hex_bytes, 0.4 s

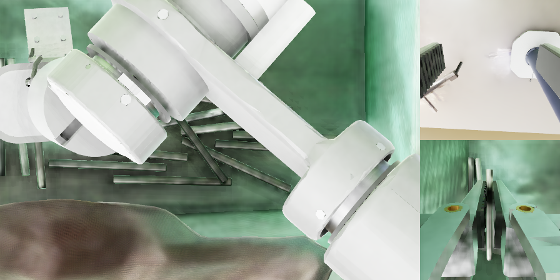R -167 822 17, -29 96 4, 96 28 7, 5. L -508 721 -68, -3 100 -8, 100 4 2, 74. Camera 870, -5 100 -2, 100 5 0

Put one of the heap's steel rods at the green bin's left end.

8157A2832833823762FCC800800800800800800022
